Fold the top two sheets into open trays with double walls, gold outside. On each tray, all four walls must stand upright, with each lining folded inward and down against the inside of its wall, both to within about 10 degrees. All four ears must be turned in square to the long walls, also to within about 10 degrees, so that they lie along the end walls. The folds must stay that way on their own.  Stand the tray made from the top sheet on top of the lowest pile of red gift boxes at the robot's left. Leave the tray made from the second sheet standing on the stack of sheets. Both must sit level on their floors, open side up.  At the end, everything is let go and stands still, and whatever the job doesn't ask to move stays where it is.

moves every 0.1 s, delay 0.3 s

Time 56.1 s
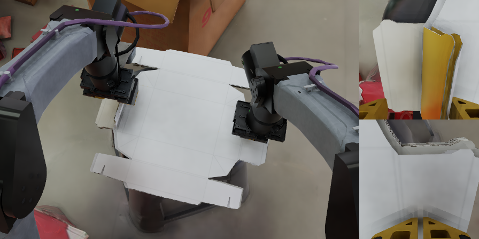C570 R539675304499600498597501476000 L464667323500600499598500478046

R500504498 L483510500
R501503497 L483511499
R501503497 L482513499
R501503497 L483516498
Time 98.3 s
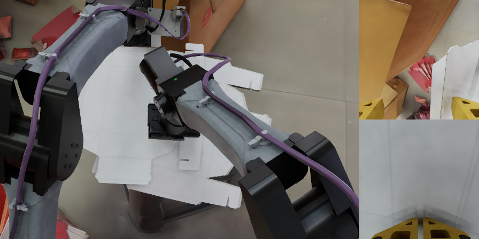C570 R493674305481598503598519502000 L477663370500583556496556417052

R498508493496500501500 L499504504496502499500
R498508493496499501500 L499506503496502498500
R498508493496499501500 L499508501496502499500
R498508493496499501500 L499507502496502499500
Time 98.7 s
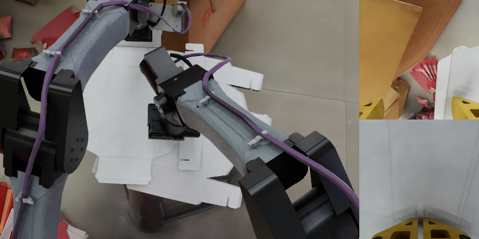C570 R493674305481598503598519502000 L478663374500583556496556417052

R498508493496500501500 L498506500497501499500
R498508493496500501500 L498504498497501499500
R498508493496499501500 L498505495496501499500
R498508493496499501500 L498505494496501499500
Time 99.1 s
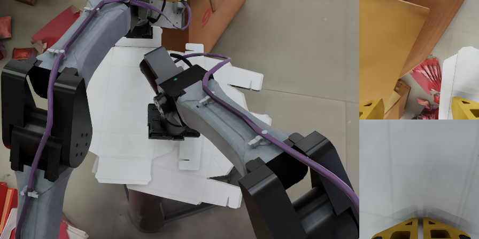C570 R493674305481598503598519502000 L478664376500583556496556417052

R498508493496499501500 L498505494496501499500
R498508493496500501500 L499505494496501499500
R498508493496500501500 L499505494496501499500
R498508493496499501500 L500504495497501499500
R498508493496499501500 L500502497
R498508493496499501500 L501501499
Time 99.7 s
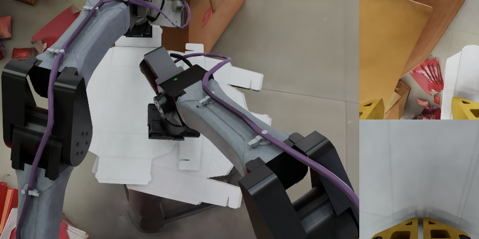C570 R493674305481598503598519502000 L477664375501584555496555416052

R498508493496500501500
R498508493496500501500
R498508493496499501500
R498508493496499501500
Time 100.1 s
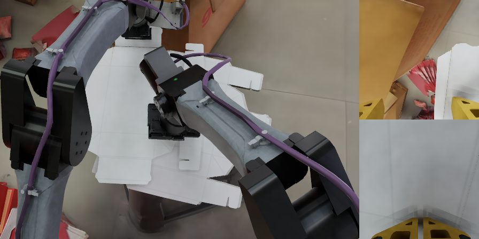C570 R493674305481598503598519502000 L477665374502585553496553415052

R498508493496499501500 L500504502
R498508493496500501500 L500509503
R498508493496500501500 L500513504
R498508493496499501500 L500514506
R498508493496499501500 L501510507
R498508493496499501500 L501508508
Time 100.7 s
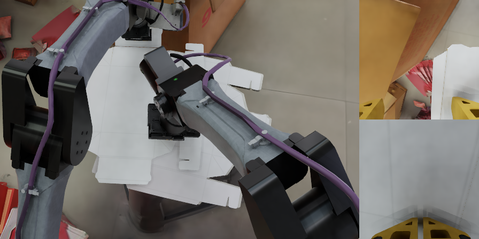C570 R493674305481598503598519502000 L477667374501585552496552415052

R498508493496500501500 L501505509504500499500
R498508493496500501500 L501505509504500499500
R498508493496499501500 L501506508504500499500
R498508493496499501500 L501508508504500499500
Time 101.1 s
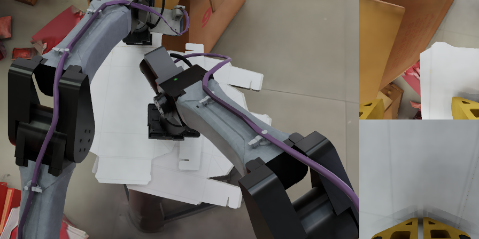C570 R493674305481598503598519502000 L477671374501586550495550414052

R498508493496499501500 L500507507504500499500
R498508493496499501500 L500508506503500499500
R498508493496500501500 L500509504
R498508493496500501500 L500509503
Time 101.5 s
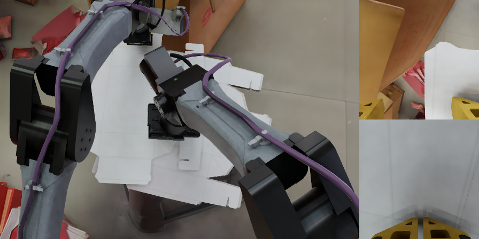C570 R493674305481598503598519502000 L478672375501586551495551414052

R498508493496499501500 L500508502
R498508493496499501500 L500508502
R498508493496500501500 L500507502
R498508493496500501500 L500507502
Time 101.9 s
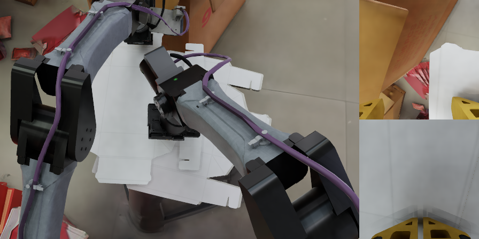C570 R493674305481598503598519502000 L478672375502585552495552415052

R498508493496499501500 L499507501
R498508493496499501500 L499505501
R498508493496499501500 L499503500
R498508493496500501500
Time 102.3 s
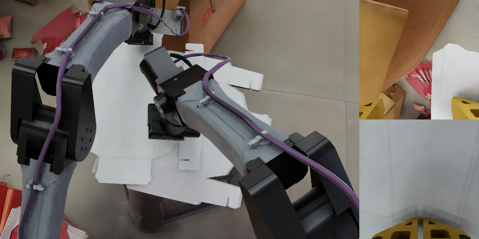C570 R493674305481598503598519502000 L478673376502585553495553415052

R498508493496500501500
R498508493496499501500
R498508493496499501500
R498502494496499501500 L500485497
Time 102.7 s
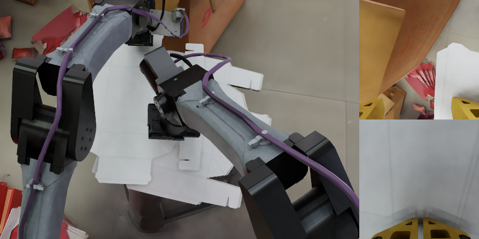C570 R493674305481598503598519502000 L478674376502585553496553416052

R498496495496500501500 L500470495
R498494495496500501500 L500465495
R498487496496499501500 L494465489497496498493
R498480497496499501500 L489463485495492494493
R498478497497499501500 L484462482494488491493
R496475499 L482459480493485489500
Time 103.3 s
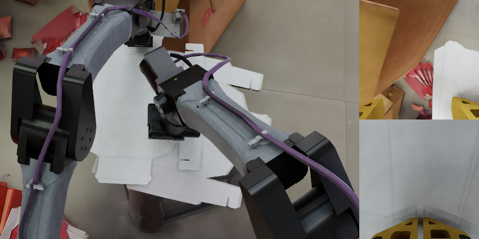C570 R493674305481598502598519502000 L477675374501586551495551414048

R495475500 L482458478493483488495
R494473503501499503500 L485461476492483487500
R494473504501500503500 L487464473491483487495
R494473504502500504500 L487467472490483487500
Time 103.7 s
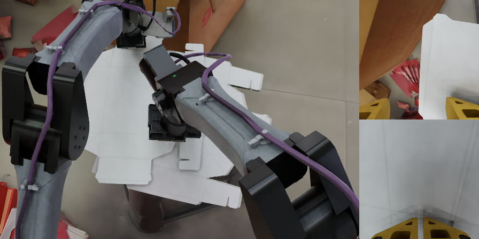C570 R494673303483599498599517501000 L471673371502590543508543410041

R494475504502500504500 L487468471490482487495
R494476503502499504500 L486468471490482487500
R493475504502499504500 L486467471490481487495
R493475505502499504500 L487466471490481487500
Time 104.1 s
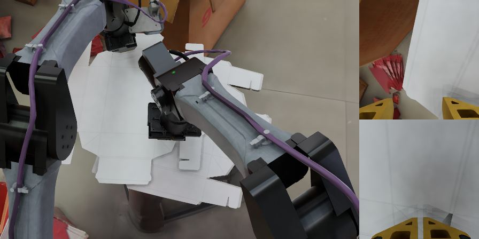C570 R494671303483599497599517501000 L465672365505594535526532409035

R492474505503500504500 L487466471490481487495
R493475505503499504500 L488467470490481487500
R490476507503500506500 L489467470489481488495
R488476510504501507500 L489467470489481488500
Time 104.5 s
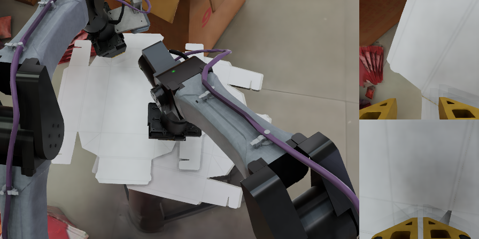C570 R494671303484599497599516501000 L459671360509596526544520412029

R481476515505502510500 L489467470489481488495
R476477519506503513500 L489466470489480488500
R471477524506504515500 L489466469489480488494
R469479526507504516500 L490466469488480488500
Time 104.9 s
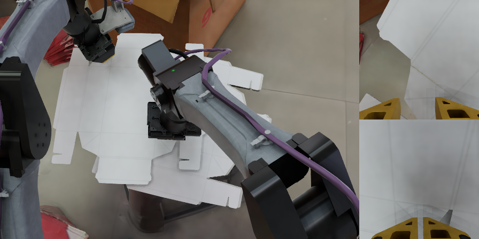C570 R493670303483598497598517501000 L454670354515597518559506420023

R467481528507504517500 L491467468488480487495
R467482527507504517500 L491468468487480487500
R467481528507504517500 L491468467487480488495
R467480530507504518500 L491467467487479488500
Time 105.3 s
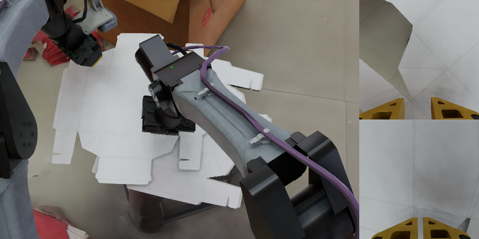C570 R488669307475597500597525498000 L448669349521597511573492432016

R467478530508503518500 L492467467487479488500
R467477531508503518500 L492466468487479488500
R468477531508503518500 L493466468487480488500
R467476532508503518500 L493467468486480488500
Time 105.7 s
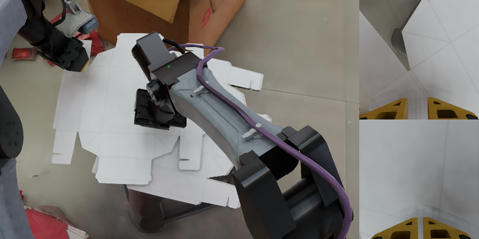C570 R482671311465594503594535495000 L442668343529596504583477449012

R469476531507503518500 L495467468487481488494
R471475529507502517500 L497467471488483489494
R474474527507502515500 L500468473489485490500
R480474523507501513500 L505468479492489492500
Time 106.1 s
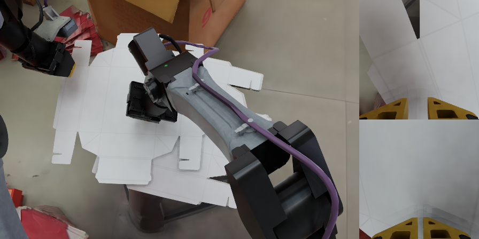C570 R476671316456590506589544494000 L436667338537593500588465469007

R481474522507501512500 L506468480493491493496
R482474521507500512500 L506468480493492494500
R482475521506500512500 L504468480493491494500
R482475521506501512500 L502468480493491494500
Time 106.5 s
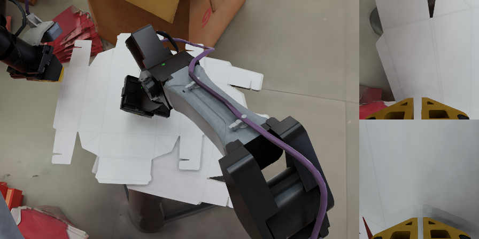C570 R473671319451587508586550493000 L433667334543590498589458481000

R482474522507501511500 L502468479492491493500
R483474521507501511500 L504468481493492494500
R485474519507500510500 L507469483494494495500
R487474517506500509500 L509470486496496496500
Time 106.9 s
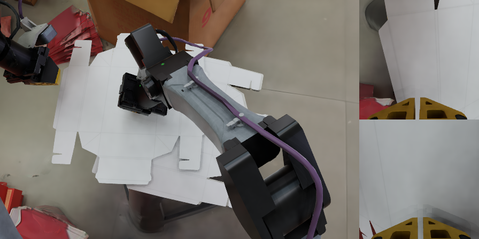C570 R471672321448585509584553492000 L431666332546589497588454489000

R488474516506500508500 L510470487496497497500
R488474516506500508500 L509470487497497497500
R489475515506499508500 L508473488497498497500
R491478513505499507500 L507480489497499498500
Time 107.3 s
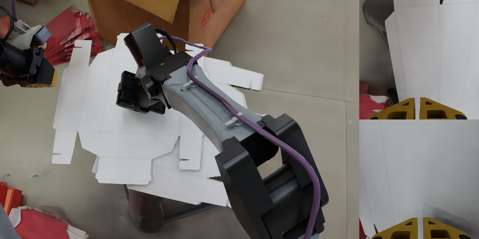C570 R470671322446584510584554492000 L431665331547588497588453493000

R495485508503500505500 L506491491496500498500
R498491504502500502500 L503499494497500499500
R498495501 L501502497
R499496500 L500502500
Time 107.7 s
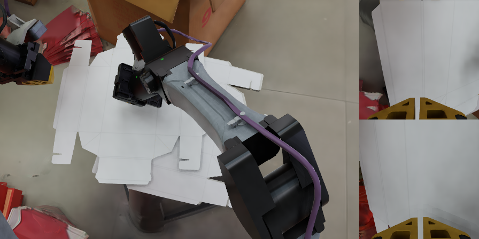C570 R467667325441580513580560495000 L432658329549587497587451496000

R499496500 L500503500
R499497499 L499502500
R499497499 L499502500
R499497499 L499502501
R499497500 L500502501
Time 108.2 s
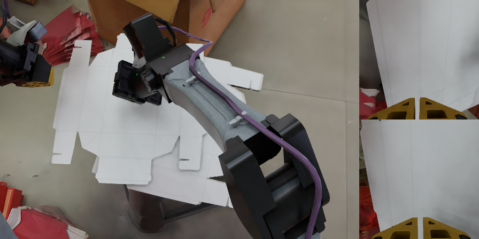C570 R467666326441580514580560495000 L433658328550587496587450497000

R500497500
R500497500 L499502501
R500497500 L499501502
R500497500 L499501502
R501497501 L499501502
R501497501 L499501502
R500497501 L499501502
R500497500 L499501502
R500497500 L499501502
R501498500 L499501502
R488500492498498499500 L495507499500500494500
R476503483497497497500 L491513495500500488500
R474505482496496496500 L491515494500500487500
R470517472493495493500 L490522491498500483500
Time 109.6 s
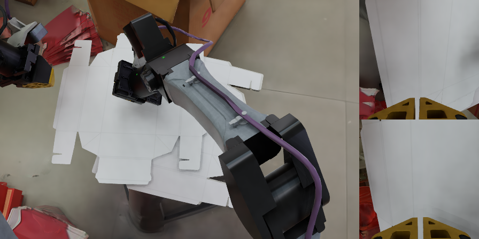C570 R467666326441579514580560495000 L433658328550587496587450497000

R472530468489496490500 L493525488497502480500
R482540473488498489500 L498523488497503481500
R495551479488500489500 L497521486497503479500
R506555486490501490500 L495517486499502477500
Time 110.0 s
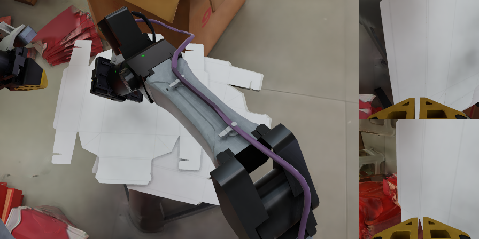C570 R455657322438577513578562502000 L428662327560580499580440498000

R509553492492502491500 L493518486501500476500
R509552494493502492500 L492521483501498476500
R509554494494501493500 L498528486499500480500
R509555494494501493500 L504534491498502484500
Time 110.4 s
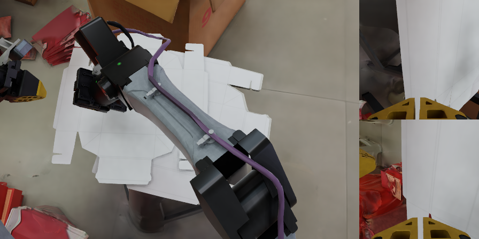C570 R450661318440580507580560501000 L424669324573569499569427498000

R508552494495501493500 L508530494497504488500
R508550495495501494500 L514519495497504491500
R508547495496501494500 L517508495497503492500
R508544496496501494500 L525503496497502493500
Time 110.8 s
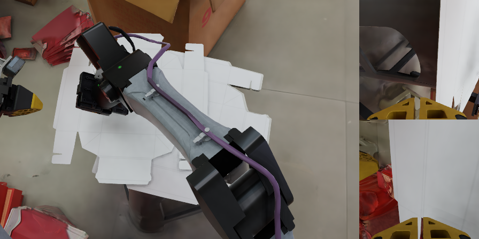C570 R451666317441581506581559499000 L420680322581559500559419498000

R508543495496501494500 L532505495497502494500
R508541495495501494500 L529494494497501495500
R508540495495501494500 L519479500499500497500
R508540494495501494500 L509461506
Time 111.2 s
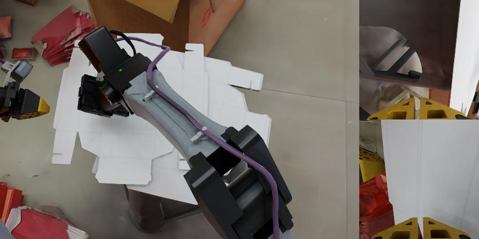C570 R451667318441581507581559500000 L425683320583555497555417499000

R508540494495501494500 L507451507503498499500
R508535494496501494500 L515452503
R506523496497501496500 L524456498497499497500
R503509499 L532465494494499496500
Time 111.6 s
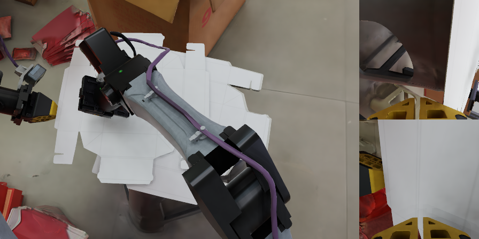C570 R451672317443582505582558499000 L429678321583556497556417497000

R503509498 L533471494494499496500
R503508497 L524479495495499496500
R503508497 L520485499497498497500
R503508498 L518489500499498498500
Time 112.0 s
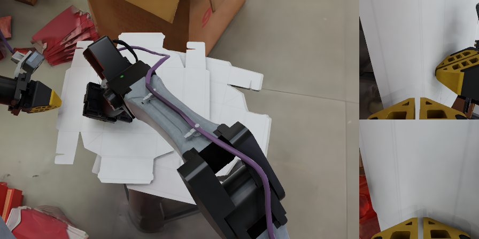C570 R452675317444583504583556497000 L436669320583556496556417497000

R503508498 L519490500
R503508498 L515489502
R503508497 L512490504
R503508498 L511493503
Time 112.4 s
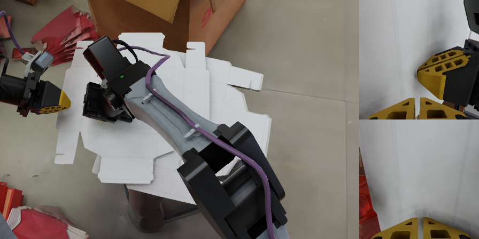C570 R452675317444582504582557497000 L441668319584554494554416500000

R504508498 L512494502
R504508498 L513495502
R503508497 L513494503
R503508497 L511493503
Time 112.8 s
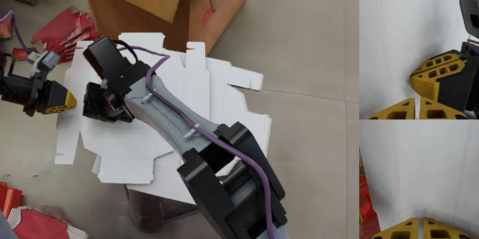C570 R452675317444582504582557497000 L444668319584555495555416500000

R503508497 L508492503
R504508498 L505492503
R504508498 L504491502
R504508498 L504491502
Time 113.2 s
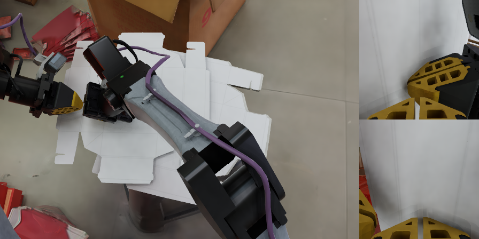C570 R452675317444582504582557497000 L446669319584555495555416500000

R503508497 L504491501
R503508497 L504491501
R503508497 L504492501
R504508498 L503494501
R504508498 L502498500
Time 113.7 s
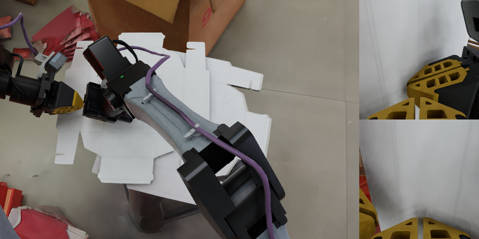C570 R452675317444582504582557497000 L446668320584555496555416499000

R504508498
R503508497
R503508497
R503508497
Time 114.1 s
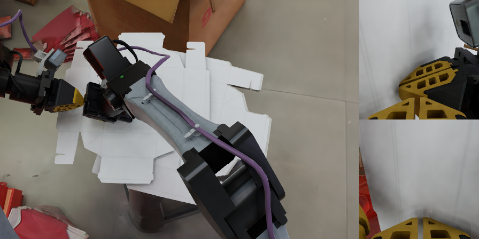C570 R452675317444582504582557497000 L447666320584554497554416498000

R503508497
R504508498
R504508498 L488501499501496499500
R504508498 L476502499504491499500
R503508497 L467502499507488500500
R503508497 L458501503511486501500
R503508497 L454504507511490502500
R504508498 L454508509509495502500
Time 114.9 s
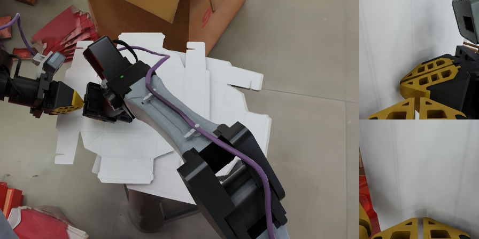C570 R452675317444582504582557497000 L444667318585552500552415503000

R504508498 L454513508507499502500
R503508497 L464527505504501501500
R503508497 L476542495499503499500
R503508497 L490550490496504498500
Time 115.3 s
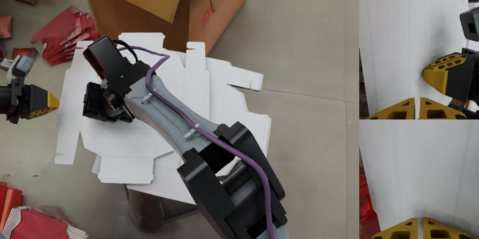C570 R452675317444582504582557497000 L429666322583553516554416499000

R504508498 L496551492496504499500
R504508498 L501540494498504501500
R503508498 L504532497500503502500
R503508497 L508524498501503503500
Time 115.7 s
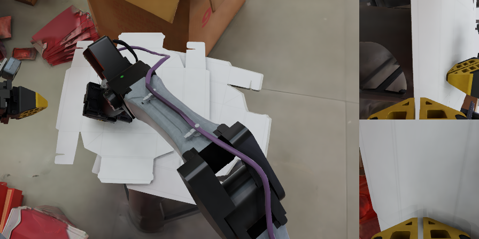C570 R452675317444582504582557497000 L425676321585551516552414501000

R503508497 L513522496500503502500
R504508498 L518519497
R504508498 L518514500
R503508497 L511502503502500503500
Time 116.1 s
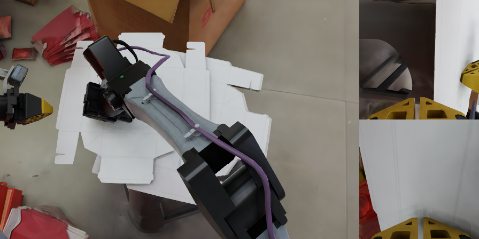C570 R452675317444582504582557497000 L427681320585551515552414501000

R503508497 L508489504
R504508497 L507478504
R504508498 L507472504
R504508497 L510469503
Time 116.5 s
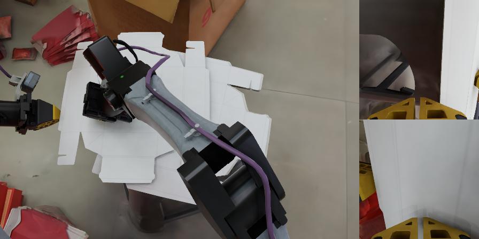C570 R451675317443582505582557497000 L430684319584553514553416501000

R504508497498500498500 L513466500498501497500
R504508497498500498500 L520465499497501497500
R504508497498500498500 L525465498497501496500
R503508496498500498500 L530471497497500496500
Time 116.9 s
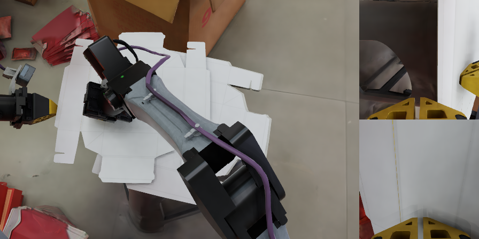C570 R452675317443582505582557497000 L430677321582555516556417497000

R503508496498500498500 L531478497496500496500
R503508496498500498500 L522487498497499497500
R504508497498500498500 L516494501
R504508497498500498500 L513497503
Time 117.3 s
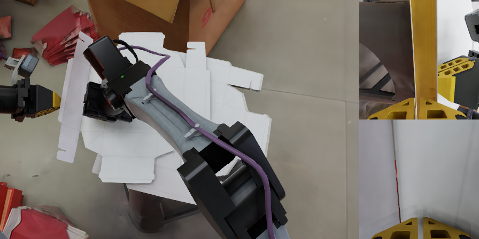C570 R452675317443582505582557497000 L438667320583554513554416498000

R504508496498500498500 L512498504
R504508496498500498500 L510497507
R503508496498500498500 L508498507503499501500
R504508496498500498500 L507500507503499501500
